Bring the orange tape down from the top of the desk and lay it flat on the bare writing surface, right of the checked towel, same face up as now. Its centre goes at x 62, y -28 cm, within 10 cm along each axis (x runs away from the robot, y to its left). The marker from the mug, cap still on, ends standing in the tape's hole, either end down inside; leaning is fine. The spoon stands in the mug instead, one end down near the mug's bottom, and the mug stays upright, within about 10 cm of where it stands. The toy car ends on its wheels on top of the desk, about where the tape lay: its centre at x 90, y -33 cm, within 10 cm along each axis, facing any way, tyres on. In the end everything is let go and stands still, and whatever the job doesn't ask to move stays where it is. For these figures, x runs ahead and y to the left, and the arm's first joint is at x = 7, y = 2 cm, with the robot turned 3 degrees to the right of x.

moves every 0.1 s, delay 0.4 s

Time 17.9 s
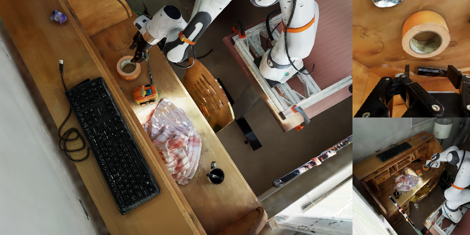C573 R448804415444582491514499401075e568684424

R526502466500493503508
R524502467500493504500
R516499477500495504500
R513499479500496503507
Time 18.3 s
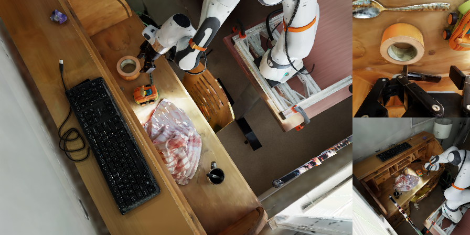C573 R456806404445582488520499402078e571681423

R511498481500497503507
R509497481500497503505
R507496481500497504500
R505496483500497504500
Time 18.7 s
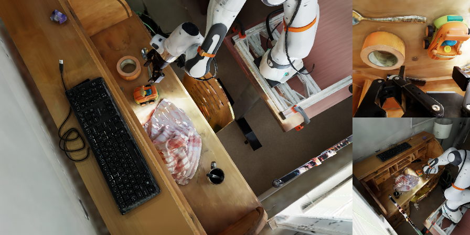C573 R464808394445582484526499404083e572680421

R503496486499498503500
R502496488499498503500
R501495490499499503500
R500495490499499503500
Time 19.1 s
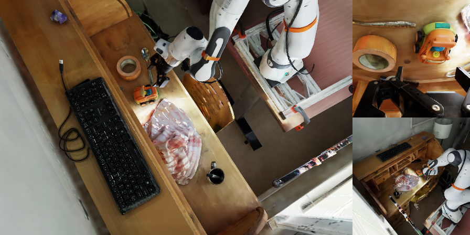C573 R469809389445582483530500404089e572680420

R500495489499499503500
R499494489499499503500
R498494491499499503500
R496493494499500503500
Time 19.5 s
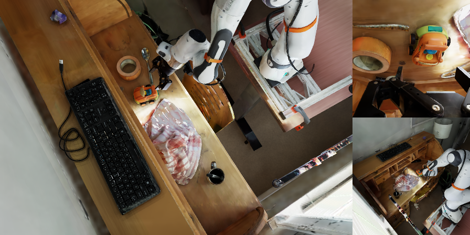C573 R471810387445582482531500405089e572680419

R495493496499500503500
R494493496499500503500
R494493496499500503500
R495494496
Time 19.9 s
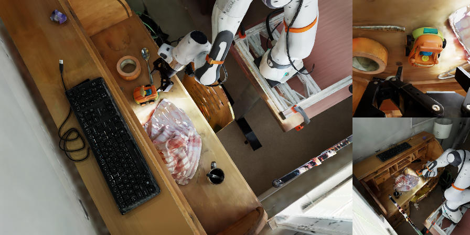C573 R473810385445582481532500405089e572680419

R496496497
R497498499
R498499499
hold
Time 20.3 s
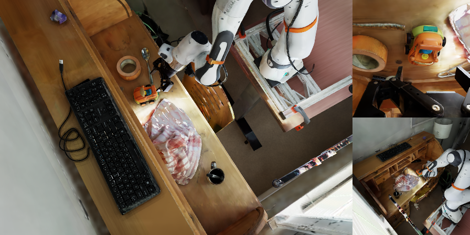C573 R472809384444581481533500406089e572680419

hold
hold
hold
R494509498500503500500
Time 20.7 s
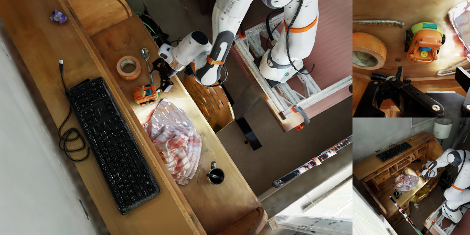C573 R472809384443580481533500406089e572680419

R490518495500505500500
R486529492500508500500
R483538490500509500500
R484544491501508500500
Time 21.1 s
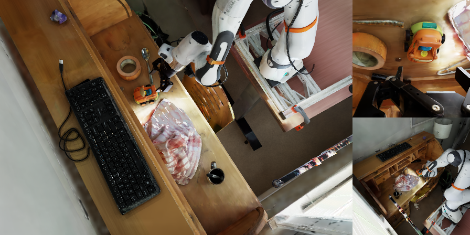C573 R471808383443580480532500405089e572680418

R485546495501506500500
R487543499501504500500
R488539503
R490532505
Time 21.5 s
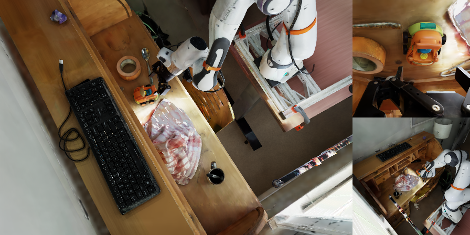C573 R469815380442580484526499403089e567685414

R492526504
R494518503
R496513502
R497509502503499501500
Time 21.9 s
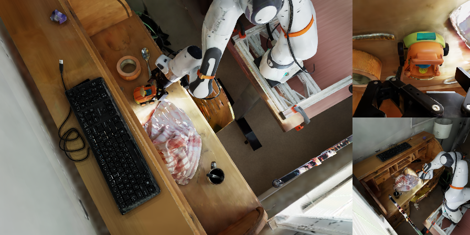C573 R466824380442580485523498403089e560691411

R498508502503499501500
R498508502503499501460
R498509503503499500460
R499508503503499500460
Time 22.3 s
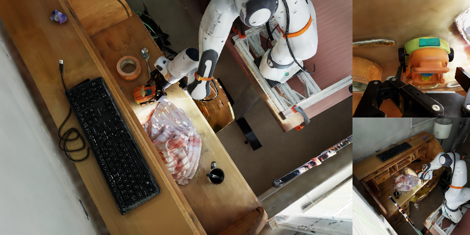C573 R465827380442580485522497402089e558694412

R499506502502499500460
R499503502502500500460
R501504502501500500460
R502504502501500499460
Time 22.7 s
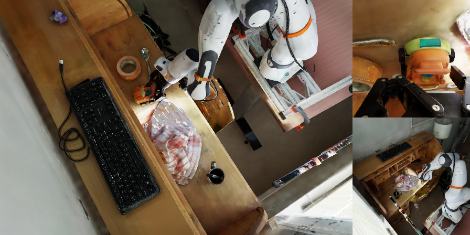C573 R465828380442580485522498402070e557695411

R502504502
R502504503
R502504503
R502504503
